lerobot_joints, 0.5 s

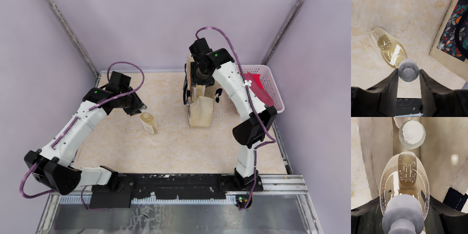R joints 29 113 126 -72 17 23, 410 -124 264, 56 -1 -83, 0 -100 1, 49. L joints -23 78 77 -55 -3 -54, 299 156 232, 53 -18 -83, 41 -80 44, 30. Camera -111 -22 854, 50 3 -86, 0 -100 -3
{"right_j1.pos": 28.8, "right_j2.pos": 112.8, "right_j3.pos": 126.3, "right_j4.pos": -72.3, "right_j5.pos": 17.0, "right_j6.pos": 23.4, "right_grip.pos": 54, "left_j1.pos": -22.9, "left_j2.pos": 77.6, "left_j3.pos": 77.1, "left_j4.pos": -54.7, "left_j5.pos": -3.0, "left_j6.pos": -54.5, "left_grip.pos": 32}

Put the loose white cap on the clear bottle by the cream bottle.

{"right_j1.pos": 28.3, "right_j2.pos": 111.4, "right_j3.pos": 124.9, "right_j4.pos": -70.6, "right_j5.pos": 14.2, "right_j6.pos": 23.9, "right_grip.pos": 5, "left_j1.pos": -23.4, "left_j2.pos": 77.6, "left_j3.pos": 75.6, "left_j4.pos": -54.4, "left_j5.pos": -4.4, "left_j6.pos": -59.5, "left_grip.pos": 0}
